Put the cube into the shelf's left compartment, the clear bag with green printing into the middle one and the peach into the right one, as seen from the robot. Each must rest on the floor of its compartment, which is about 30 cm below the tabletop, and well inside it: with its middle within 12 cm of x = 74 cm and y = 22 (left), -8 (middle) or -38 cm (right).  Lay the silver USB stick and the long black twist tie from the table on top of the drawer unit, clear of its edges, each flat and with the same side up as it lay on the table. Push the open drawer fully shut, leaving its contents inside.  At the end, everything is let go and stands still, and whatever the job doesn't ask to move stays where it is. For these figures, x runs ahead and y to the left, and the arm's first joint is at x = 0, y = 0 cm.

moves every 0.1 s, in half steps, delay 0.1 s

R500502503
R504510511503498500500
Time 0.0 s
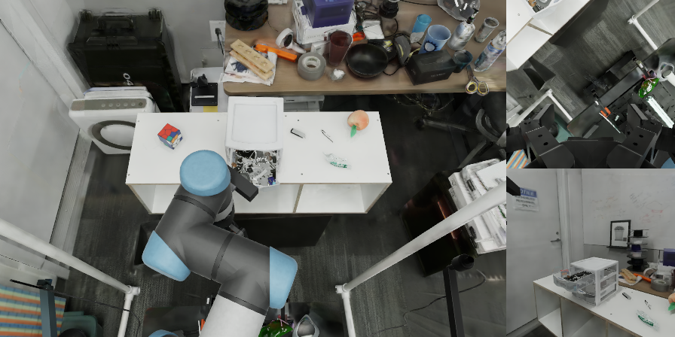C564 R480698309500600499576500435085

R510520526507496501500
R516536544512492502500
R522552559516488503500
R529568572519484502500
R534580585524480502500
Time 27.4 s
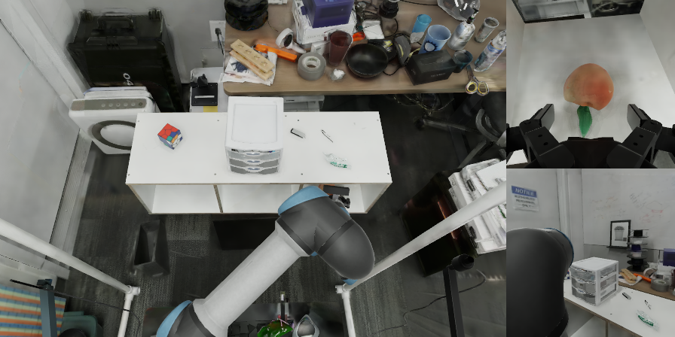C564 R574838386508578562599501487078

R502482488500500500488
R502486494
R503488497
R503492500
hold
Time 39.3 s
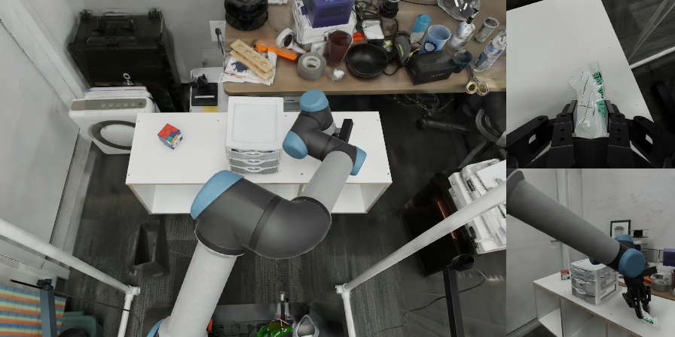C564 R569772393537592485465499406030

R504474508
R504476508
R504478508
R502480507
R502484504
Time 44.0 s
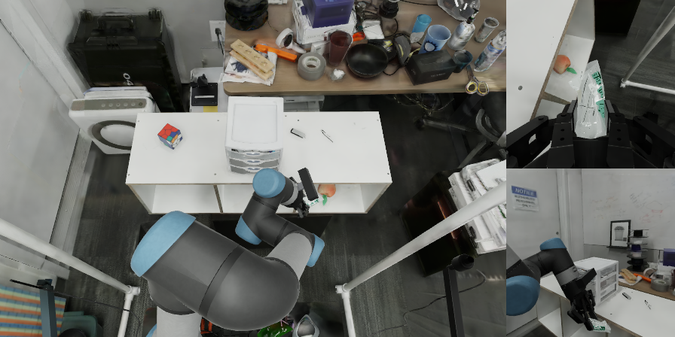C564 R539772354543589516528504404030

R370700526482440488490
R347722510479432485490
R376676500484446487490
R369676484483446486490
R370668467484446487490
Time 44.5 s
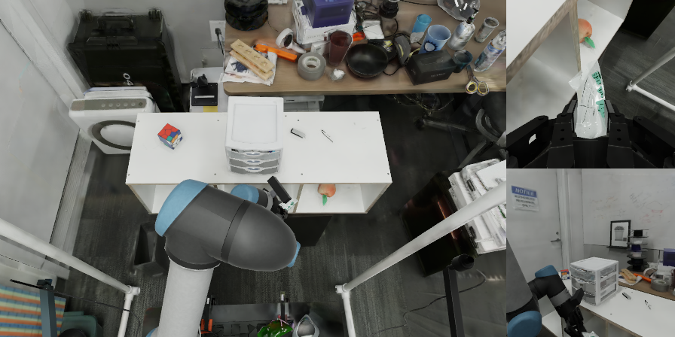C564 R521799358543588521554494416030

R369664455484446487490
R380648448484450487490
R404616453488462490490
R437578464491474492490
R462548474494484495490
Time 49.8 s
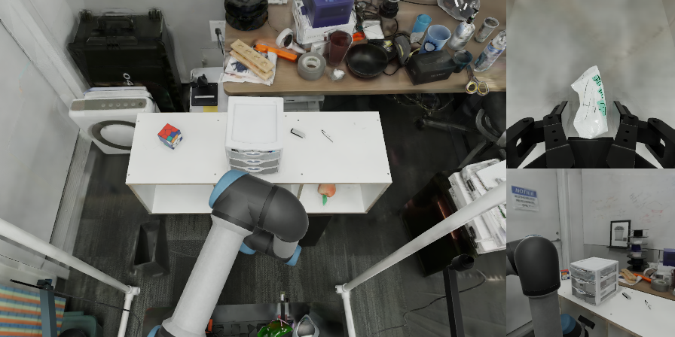C564 R503848392500583556600500499052

R502460468
R502458468
R504456467
R503460471
R503462471500500500484
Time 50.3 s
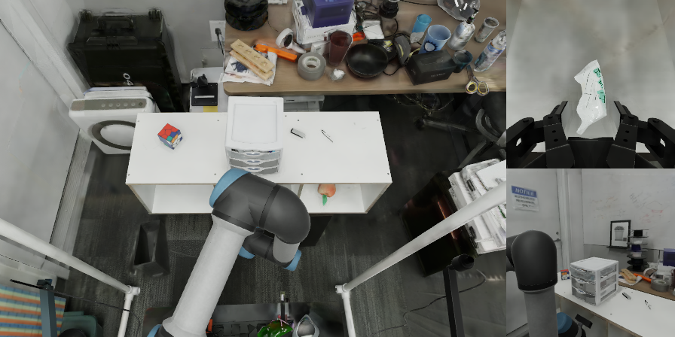C564 R503844387500583556600500499052

R501462470500500500484
R502468476500500500484
R503476484
R502482491
R503486497
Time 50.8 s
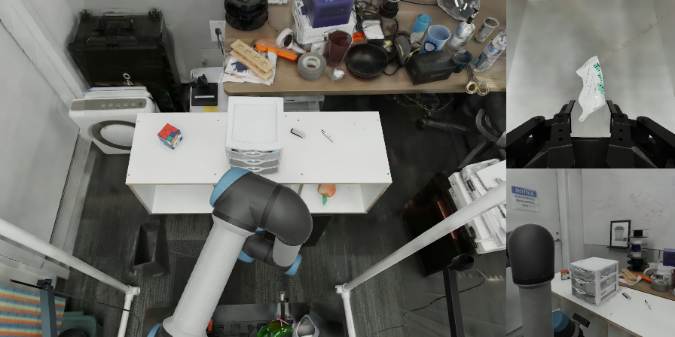C564 R503840383500583555600500499036

R503488500
R503490500
R503490503
R502494501
R502496501
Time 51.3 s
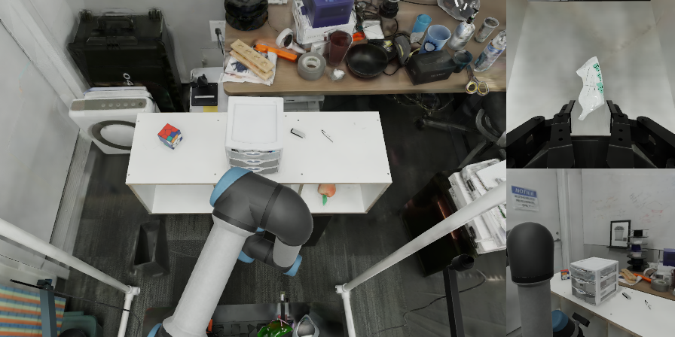C564 R503839383500583555600500499036

hold
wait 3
R498502496499502502500
R491500485495510503500
R480498468488522506500
R469492446480536509500
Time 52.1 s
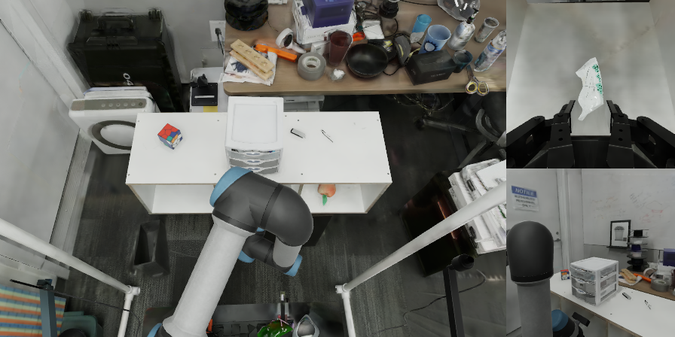C564 R503838382501583555600501498036

R459488423473550511500
R453480402467560509500
R450474384465568508500
R450466372465572502500
R453462364468574498500
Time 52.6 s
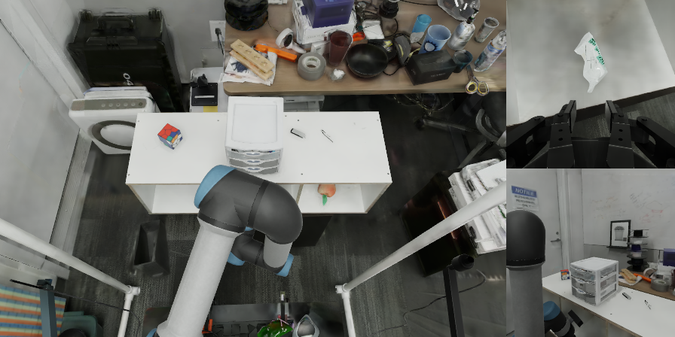C564 R497836371509590542596504473036

R459458363471572494500
R465458371476564491500
R473460388480554489500
R481468415488540490500
R487478443491526492500
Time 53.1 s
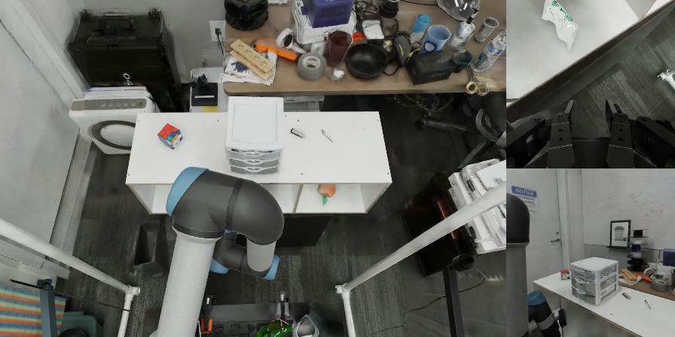C564 R492830352522595523581495441036

R494488467495516496500
R497494482497508497500
R498498490
R498500493
R498500496
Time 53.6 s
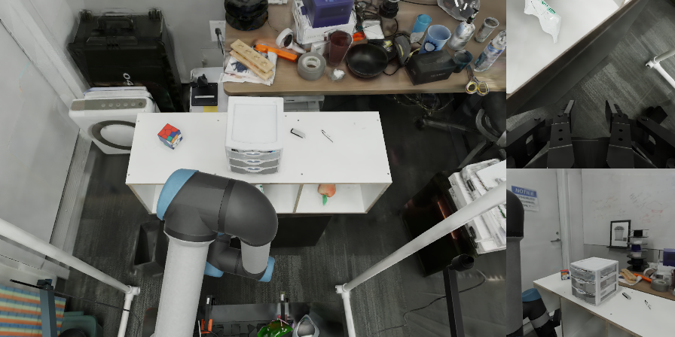C564 R491828347526595518575492434036

hold
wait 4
R506494505502502501500
R523474519503512505500
R547442538507524513500
R577404555511540522500
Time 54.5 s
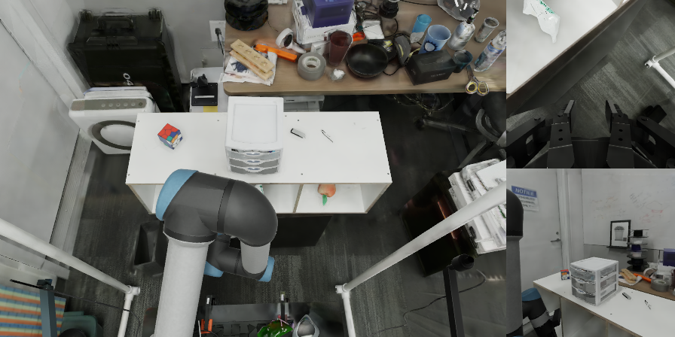C564 R491827347526595518574492433036

R606362566514554530500
R632324566518566535500
R649294557520576539500
R619332540516560531500
R621322526518562532500
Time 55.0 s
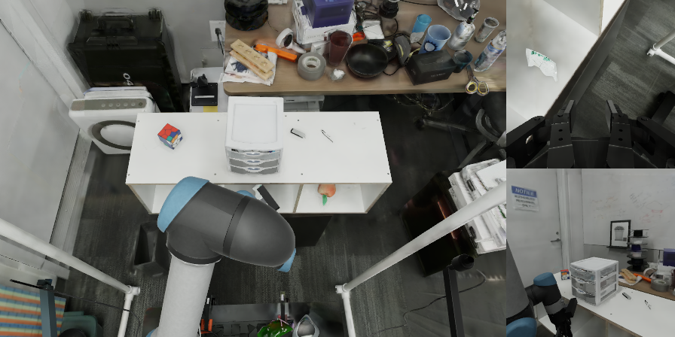C564 R507807355517597518553507415036

R615318511516560531500
R612314498516560531500
R600326491516556528500
R578360489514544521500
R553404492510530516500
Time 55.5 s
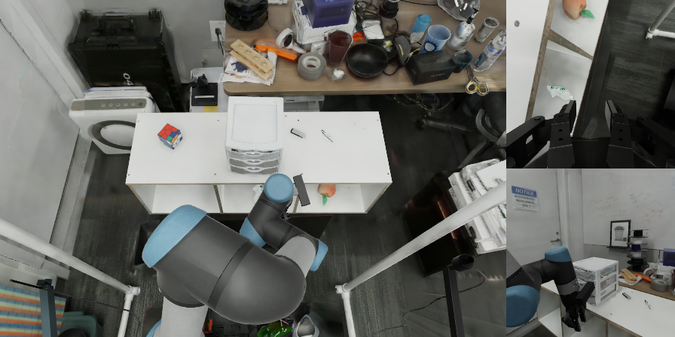C564 R523780357508597522522520405036

R532442495506518508500
R518468500505510504500
R512482502503506503500
R507490503
R506494502
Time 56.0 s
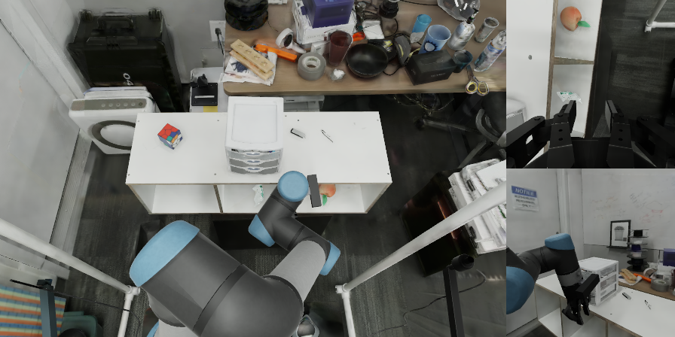C564 R528771355505597524512524404036

R505496504
R503498503
hold
hold
hold
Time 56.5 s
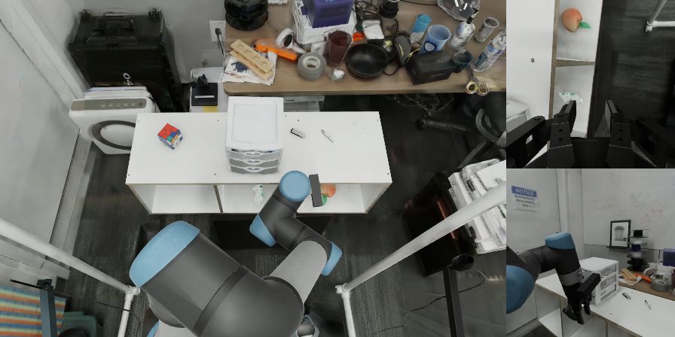C564 R528771356505597525510525404036

hold
R501502506
R508500522499504502500
R519498546496510505500
R529498578495516509500
R538498608493524515500
R545496635492530516500
R548496657489536520500
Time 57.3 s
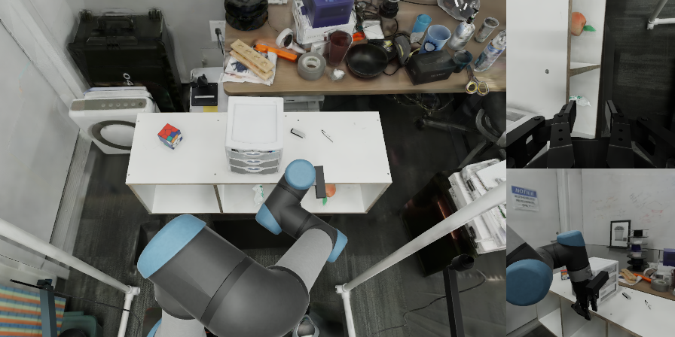C564 R532770364504597524504524403036

R546496674488540521500
R543498685487544523500
R535498688484546523500
R526500686484548523500
R516502678482548522500
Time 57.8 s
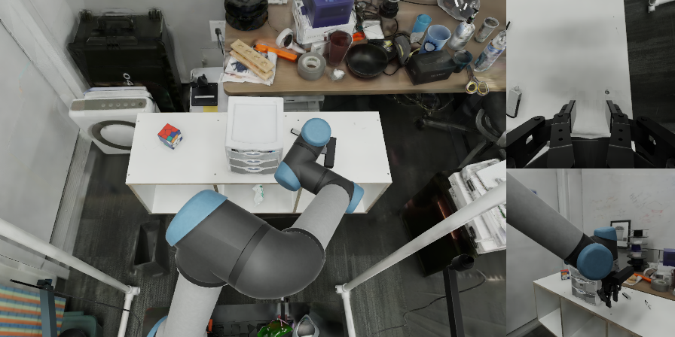C564 R540768390498598518481518403036

R506504664481546520500
R498506648482544519500
R492508627482540516500
R488510606484534513500
R486510584487528510500
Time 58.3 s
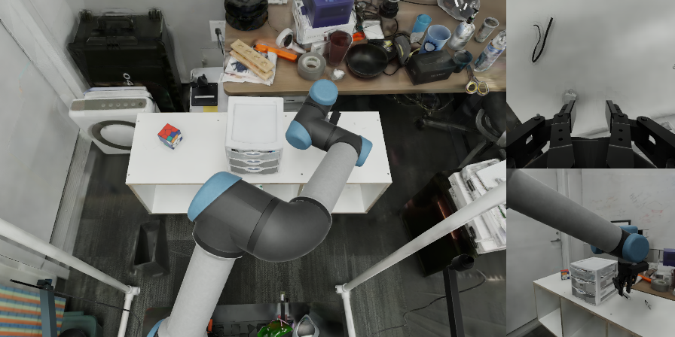C564 R541767414491599511458506410036

R486510558491520508500
R488510537493512505500
R491510521495506503500
R492510509
R495510503
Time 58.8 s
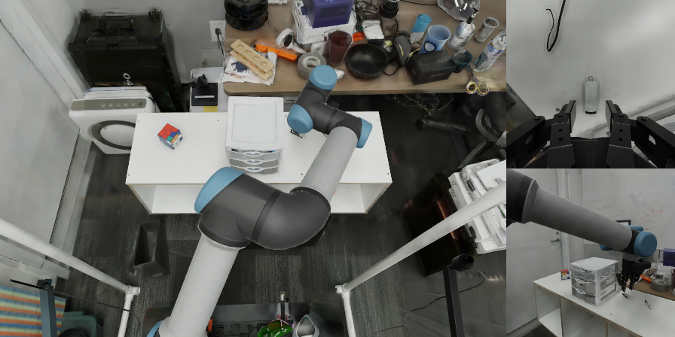C564 R540767423489599508449501414036

R494510501
R496510499
R496510499
R496508499
R498504499
